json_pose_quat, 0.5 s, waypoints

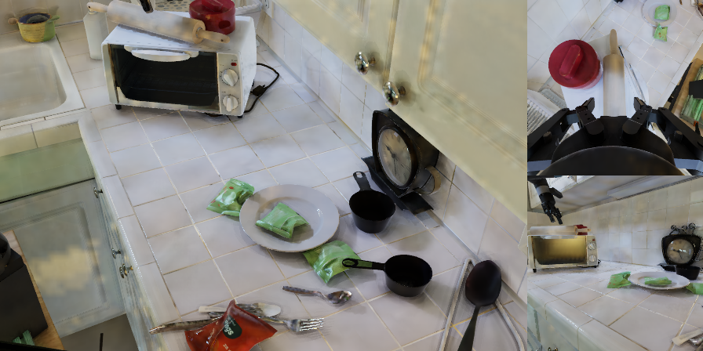R 690 151 284, 5 -33 -94, -99 -15 0, 78. Camera -287 -983 903, 60 50 -62, 63 -78 -1
{"arm": {"position": [0.690, 0.151, 0.284], "rotation": [0.111, 0.748, -0.642, 0.129], "gripper": 0.078}}

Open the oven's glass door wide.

{"arm": {"position": [0.643, 0.088, 0.270], "rotation": [-0.164, 0.786, -0.587, 0.103]}}
